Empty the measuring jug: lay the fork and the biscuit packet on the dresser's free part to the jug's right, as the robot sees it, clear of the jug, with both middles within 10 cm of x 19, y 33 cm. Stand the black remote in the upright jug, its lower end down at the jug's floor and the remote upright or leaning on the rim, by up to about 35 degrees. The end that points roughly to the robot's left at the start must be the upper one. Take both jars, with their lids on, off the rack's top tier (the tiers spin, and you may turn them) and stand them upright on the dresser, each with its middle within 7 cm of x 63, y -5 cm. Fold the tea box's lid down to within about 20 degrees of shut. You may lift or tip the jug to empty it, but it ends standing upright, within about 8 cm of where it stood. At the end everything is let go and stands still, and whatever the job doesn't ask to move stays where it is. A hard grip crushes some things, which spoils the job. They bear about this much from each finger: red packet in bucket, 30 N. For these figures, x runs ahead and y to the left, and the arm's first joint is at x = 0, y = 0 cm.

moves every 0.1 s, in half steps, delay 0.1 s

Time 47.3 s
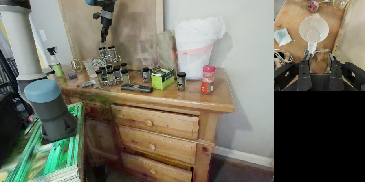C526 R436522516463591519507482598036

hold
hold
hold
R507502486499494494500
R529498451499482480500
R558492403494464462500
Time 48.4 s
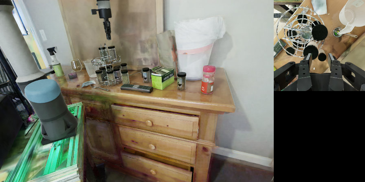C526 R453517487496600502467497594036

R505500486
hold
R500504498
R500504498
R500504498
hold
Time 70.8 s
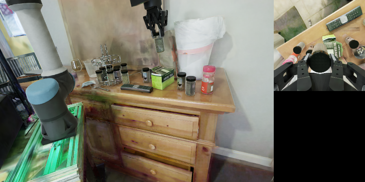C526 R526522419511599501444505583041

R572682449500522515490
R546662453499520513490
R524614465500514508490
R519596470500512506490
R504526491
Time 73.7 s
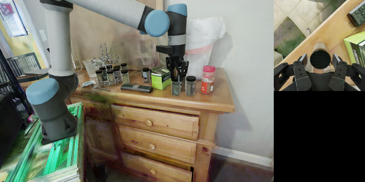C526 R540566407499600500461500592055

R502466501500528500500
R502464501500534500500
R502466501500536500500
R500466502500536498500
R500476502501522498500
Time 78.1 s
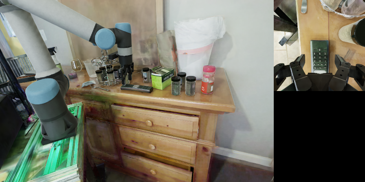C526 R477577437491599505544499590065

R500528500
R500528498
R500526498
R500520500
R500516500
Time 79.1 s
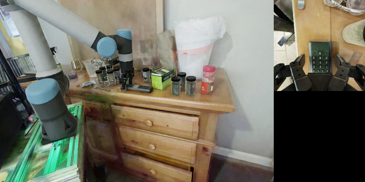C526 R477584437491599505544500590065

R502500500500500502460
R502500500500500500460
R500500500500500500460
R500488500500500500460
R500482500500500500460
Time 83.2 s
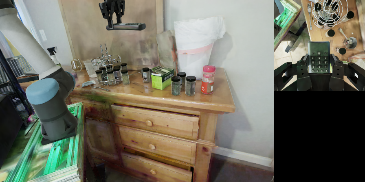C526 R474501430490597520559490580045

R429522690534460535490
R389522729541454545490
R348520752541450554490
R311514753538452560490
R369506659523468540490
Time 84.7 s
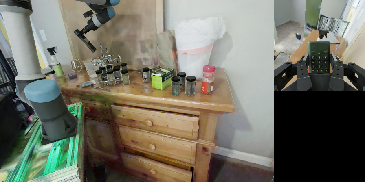C526 R394507521411538524518481597044

hold
R496576509490500511490
R482710511472500528490
R471764501465500534490
R474672494476498521490
R489552497493498506490
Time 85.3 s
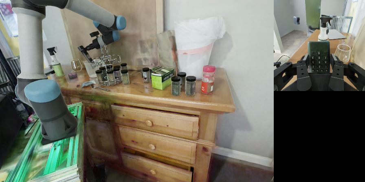C526 R391539522406528519520499598044

hold
hold
hold
hold
R498510499
R496518499
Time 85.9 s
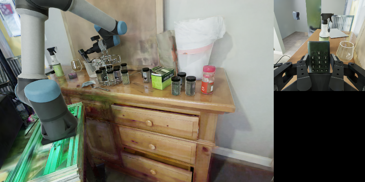C526 R390543522406527518519500598044

R496524499
R496524501
R498522500
R498518500
R498514499
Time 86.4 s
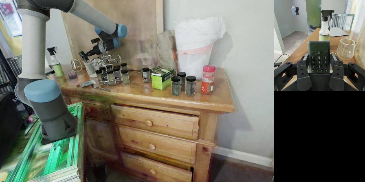C526 R390547522406528518519500598044

R498514499
R500510498
R500506500
R500502498500502500514
R500502498500502500513
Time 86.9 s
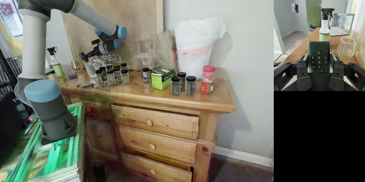C526 R390549522406527518519500598044

R500500498500500500513
R502498500500500500510
R508496498
R512492497
R518486497
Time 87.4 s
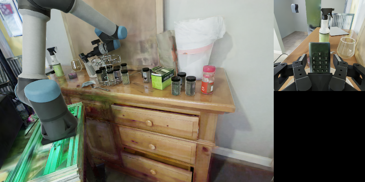C526 R390549522406527519519500598057

R520484497
R522482496
R521482495
R522480496
R522480496
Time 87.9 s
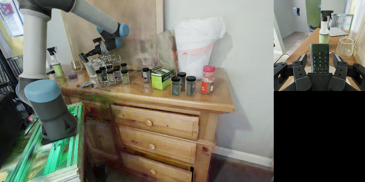C526 R394545521406527519519501598058

R520478497
R517476496
R517476496500500500527
R516476498500500500527
R516476498500500500527
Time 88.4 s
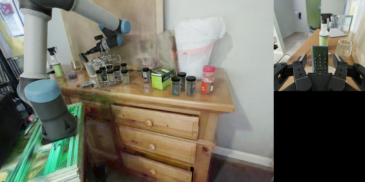C526 R398542520406527518519501598064

R516476498501500498515
R512484497
R506490499
R502496500
R502496500
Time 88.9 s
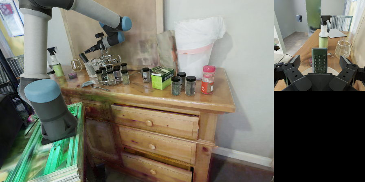C526 R400539520406528518519500598084

R502496500
hold
hold
hold
hold
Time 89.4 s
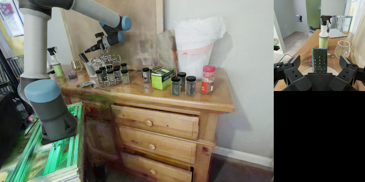C526 R400538520406528519519500598084

hold
hold
hold
hold
hold
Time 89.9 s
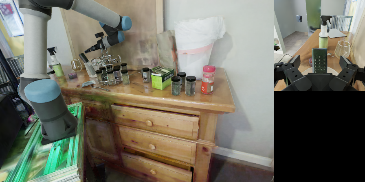C526 R400538520406528519519500598084

done
